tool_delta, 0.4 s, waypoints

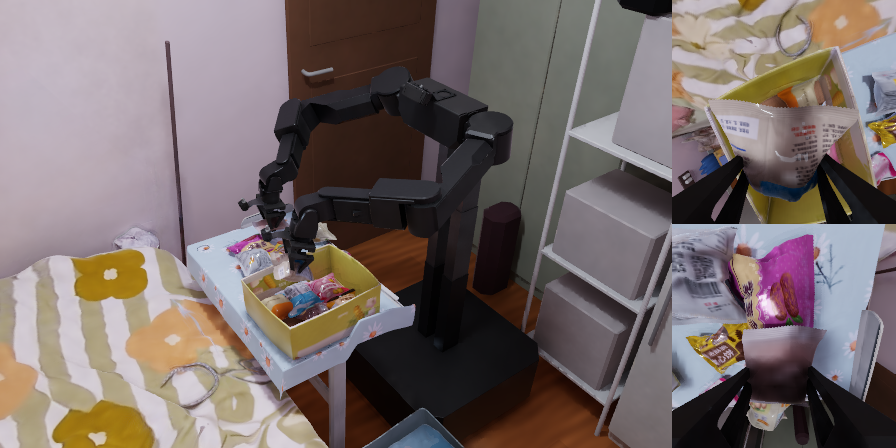R -214 1148 1678, -7 100 -5, -44 1 90, 55. L -115 1033 1311, -25 96 -14, -25 8 97, 63. Camera 1241, 0 56 83, 100 0 0

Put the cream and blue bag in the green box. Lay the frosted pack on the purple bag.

R562495490504503454498 L485455558505505462499
